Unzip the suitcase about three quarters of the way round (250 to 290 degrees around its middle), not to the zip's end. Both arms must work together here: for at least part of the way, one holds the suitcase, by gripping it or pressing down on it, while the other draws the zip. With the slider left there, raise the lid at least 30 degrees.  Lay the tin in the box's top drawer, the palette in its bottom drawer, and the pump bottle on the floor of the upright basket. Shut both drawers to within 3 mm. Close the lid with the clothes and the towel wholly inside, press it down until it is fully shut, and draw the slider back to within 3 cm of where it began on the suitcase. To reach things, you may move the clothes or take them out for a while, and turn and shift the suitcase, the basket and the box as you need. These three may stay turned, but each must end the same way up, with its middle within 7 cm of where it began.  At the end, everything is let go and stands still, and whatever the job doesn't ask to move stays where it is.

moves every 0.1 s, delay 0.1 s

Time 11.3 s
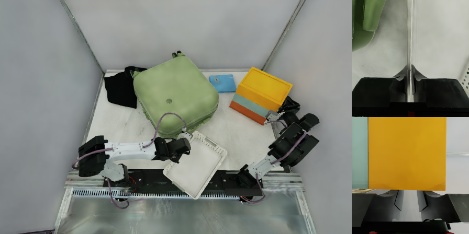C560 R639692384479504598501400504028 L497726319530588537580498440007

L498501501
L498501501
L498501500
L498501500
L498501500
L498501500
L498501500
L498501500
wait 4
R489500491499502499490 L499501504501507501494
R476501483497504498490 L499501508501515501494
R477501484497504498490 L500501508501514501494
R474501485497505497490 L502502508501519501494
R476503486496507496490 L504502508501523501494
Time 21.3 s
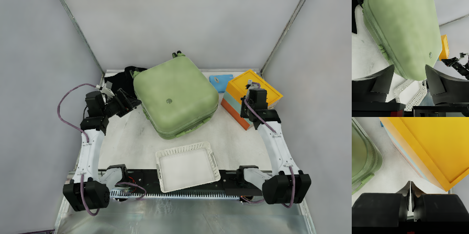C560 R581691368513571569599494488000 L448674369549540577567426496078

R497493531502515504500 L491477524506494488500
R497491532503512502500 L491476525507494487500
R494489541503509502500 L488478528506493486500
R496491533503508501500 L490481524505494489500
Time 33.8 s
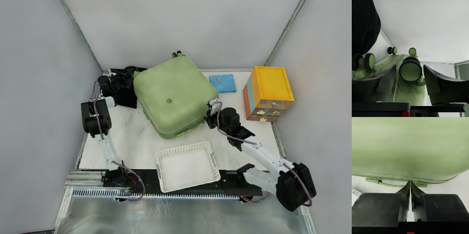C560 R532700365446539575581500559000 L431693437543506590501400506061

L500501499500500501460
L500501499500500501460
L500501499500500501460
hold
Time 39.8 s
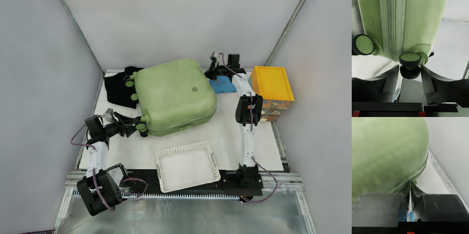C560 R536704441409525534535501594000 L448693352573523564515403518054

R455489465493481508500 L512495489503508497490
R456489465493482508500 L512496489503508497490
R456489465493482508500 L511496490503508497490
R456490465493482508500 L511496490503508497490
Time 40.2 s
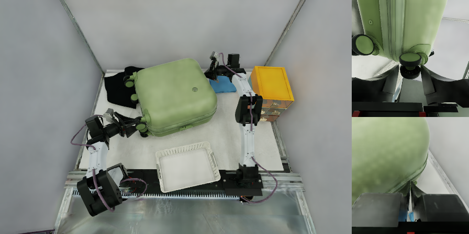C560 R536704441409525534535501594000 L449693352574523564516403517054

R456490465493482508500 L510496491503507497490
R456490465493482508500 L510496491502507497490
R467491473495486506500 L507497493502506498490
R478493482497491504500 L505498495501504498490
R489495491499495502500 L502499497500502499490
R499498499500500500500 L500500499500500500490
R503489487 L500500499500500500527
R507480475 L500500499500500500527
R511470465 L500500499500500500525
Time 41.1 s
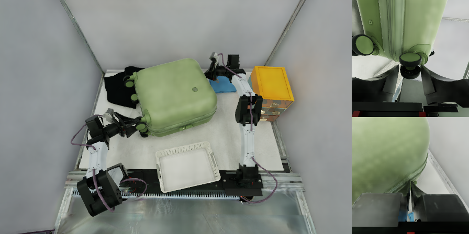C560 R536707441410526534536502593000 L449693351574523564516403517065

R513447462502501500500 L501498499
R514435463504503499500
R514437465504504499500
R514440469502507497500 L486497506499497497500
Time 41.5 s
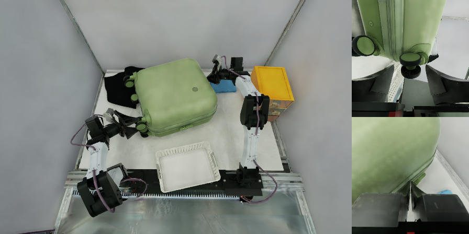C560 R539701431412529536539504592000 L449693351573523564518403515080

R515449471499511496500 L473495513501495496500
R517457472495514495500 L461493519503493496500
R515469476494512496500 L467491516505494498500
R514468476493513495500 L473495520506497499500
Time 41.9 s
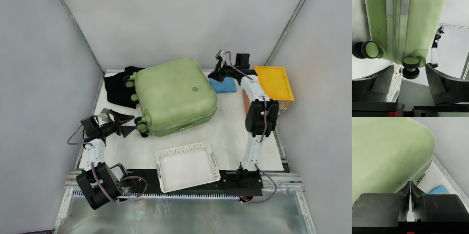C560 R542685423417532546548499588000 L440693356569522569512403520080

R513469473493515494500 L477496525507498500500
R513469467491516494500 L472499534507497500500
R504467462491515493514 L479505540507498501500
R496468460491513492509 L486507544507498502500
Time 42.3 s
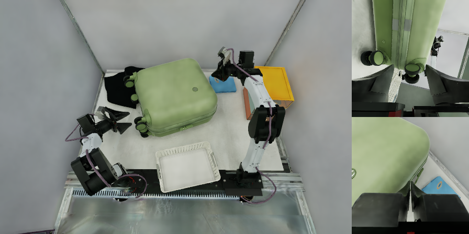C560 R545679419425538554559499581000 L435695362568520570509402519080

R491475460489511491508 L492510546507499503500
R484486459487510490512 L496512547506498504500
R481490459486509490514 L495513548506496504500
R478487459488509490510 L495514547506495504500
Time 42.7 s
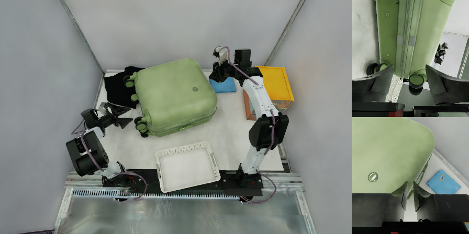C560 R540674409434549557565500576017 L435701373570519569508402518080

R477482458490508490515 L494511547506497503500
R478479458491508490514 L492508547506498503500
R479478458491508490510 L490504548507500502500
R490481467493508492500 L491500535507499502500
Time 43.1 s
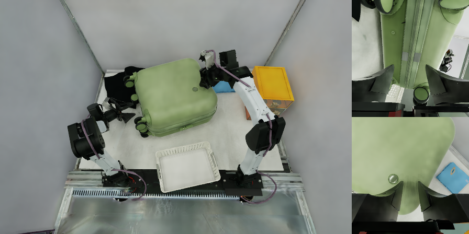C560 R527673398443563553568501573036 L435707386571518568509402516080

R488484469493508492515 L491500535506501501460
R486489470491508491515 L490498536505502500460
R478488468490508490511 L489498545505505499460
R482494475491506493500 L492498533504504498487
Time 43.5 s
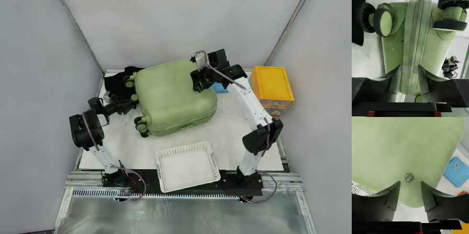C560 R519667390449569552571499570050 L432708398572516567510401512037

R487505481490507492507 L494499531503506497490
R493510487490507492507 L494498531502507496500
R488506491492507493505 L491497542503508497500
R490503491494505495500 L493499530502506497500
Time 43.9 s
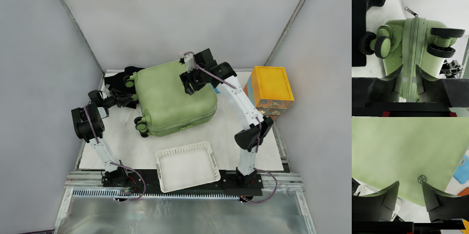C560 R513669387455574550573499568057 L430708408576512564509401508028

R496506490495503496500 L497501528500507496500
R505508494497503497500 L501503529498508495500
R507507497498503498500 L501503536498508495500
R508512494 L508503539497509494500
